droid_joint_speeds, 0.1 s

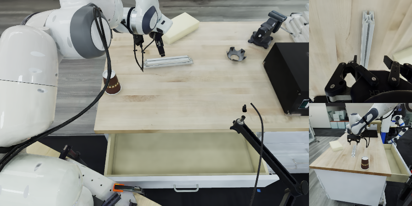R joints 18 54 -18 -76 6 141 60, 790 41 112, 21 -15 -96, 81 57 9, 79. Camera 28 -288 831, 51 25 -82, 44 -90 0

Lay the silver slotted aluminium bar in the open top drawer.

[0.01, -0.01, -0.02, -0.02, 0.03, 0.00, -0.02, 0.10]
